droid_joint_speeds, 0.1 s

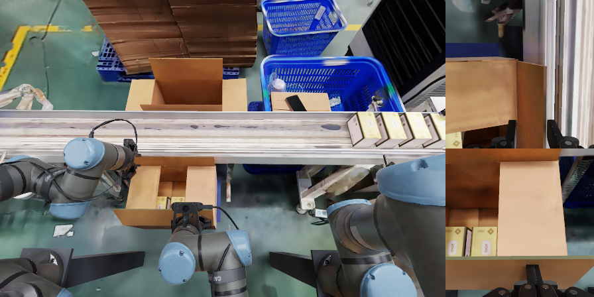R joints 7 -107 -127 -39 66 97, 185 -3 23, 43 0 -90, 0 -100 0, 0. L joints -110 -97 -139 -18 95 -110, 379 217 52, 31 0 -95, 95 0 31, 34. Camera 99 -99 802, 40 0 -92, 1 -100 0

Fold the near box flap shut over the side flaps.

[-0.62, -0.43, 0.21, 0.35, 0.57, -0.60, 1.00, 0.00, 0.00, 0.00, 0.00, 0.00, 0.00, 0.61]
